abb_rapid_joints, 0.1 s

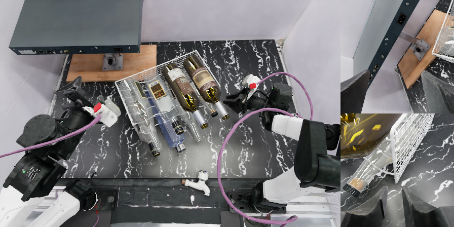R joints -9 98 38 29 -62 -27, 382 -226 91, 54 81 -25, 83 -56 0, 24. L joints -28 38 45 -12 -9 57, 276 227 327, 95 -30 -9, -23 -50 -84, 77. Camera -9 -7 789, 42 2 -91, 1 -100 -2
T_ROB_R: MoveAbsJ [-9.3,98.2,38.4,28.8,-61.8,-27.2], vmax, fine, tool0;
T_ROB_R: g_MoveTo 23.7;
T_ROB_L: MoveAbsJ [-27.7,37.9,44.8,-12.3,-9.3,56.8], vmax, fine, tool0;
T_ROB_L: g_MoveTo 76.9;

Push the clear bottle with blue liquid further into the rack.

T_ROB_R: MoveAbsJ [-9.2,98.2,38.3,28.7,-61.4,-27.2], vmax, fine, tool0;
T_ROB_R: g_MoveTo 22.3;
T_ROB_L: g_MoveTo 77.0;
